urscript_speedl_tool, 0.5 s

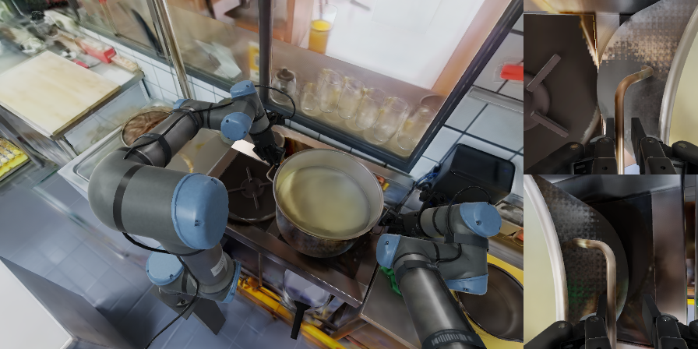R 395 819 394, -26 89 37, 76 42 -49, 32. L 50 805 625, 35 91 -22, 76 -42 -49, 17. Camera 1006, 0 81 59, 100 0 0

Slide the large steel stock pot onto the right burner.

speedl(in_tool([0.002, 0.009, -0.003, 0.00, 0.00, 0.00]), a=5) # right
rq_move(162) # right
speedl(in_tool([0.000, 0.008, 0.004, 0.00, 0.00, 0.00]), a=5) # left
rq_move(210) # left
